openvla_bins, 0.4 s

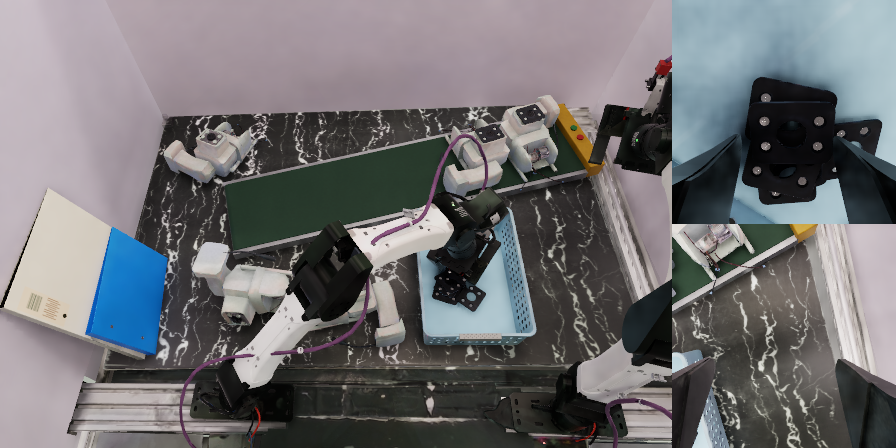R 523 -118 871, 23 -20 95, 96 21 -19, 89. L 261 103 1028, 34 33 88, 76 45 -46, 64. Camera 968, -5 -52 -85

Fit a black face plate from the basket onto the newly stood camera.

128 128 128 128 128 128 248 128 127 128 130 128 127 180
